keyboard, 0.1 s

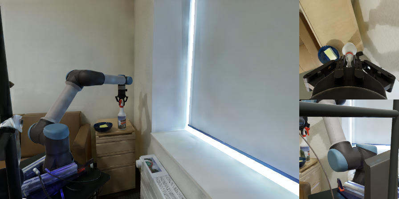R -285 263 1520, 0 100 0, 100 0 -2, 30. Camera 530, 0 14 99, 100 -1 0

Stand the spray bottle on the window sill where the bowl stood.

> r2 x30
